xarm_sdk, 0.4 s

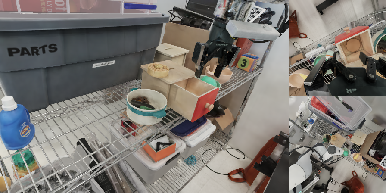R 611 -134 133, 7 2 -100, 39 92 5, 70. Camera 357 382 353, 61 -60 -51, -65 -75 10
arm.set_servo_cartesian([611.1, -133.6, 132.7, 177.3, 3.4, 157.0])
arm.set_gripper_position(675)

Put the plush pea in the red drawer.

arm.set_servo_cartesian([622.8, -162.9, 139.2, 177.9, 1.3, 134.6])
